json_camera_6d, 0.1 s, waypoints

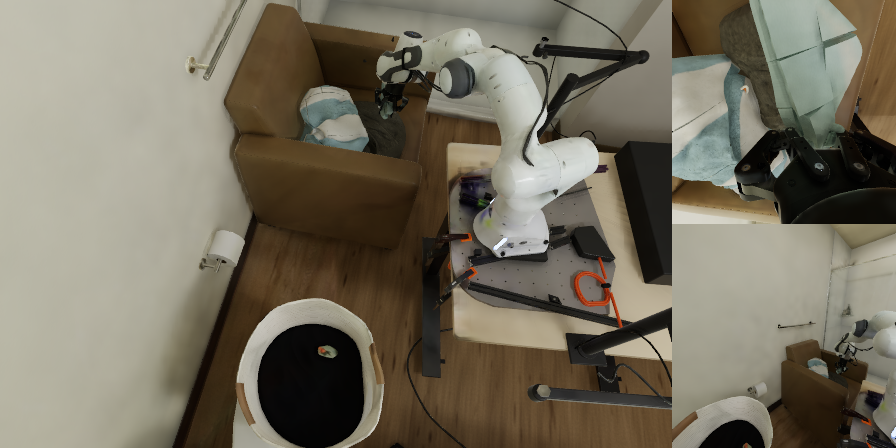R 206 -458 1770, -18 59 79, 94 34 -4, 45. Camera 1191, 0 -46 -89
{"arm": {"position": [0.206, -0.458, 1.770], "rotation": [0.287, -0.737, 0.613, 0.941, 0.335, -0.038], "gripper": 0.045}}

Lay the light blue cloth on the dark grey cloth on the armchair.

{"arm": {"position": [0.204, -0.439, 1.793], "rotation": [0.291, -0.736, 0.611, 0.940, 0.340, -0.037], "gripper": 0.008}}
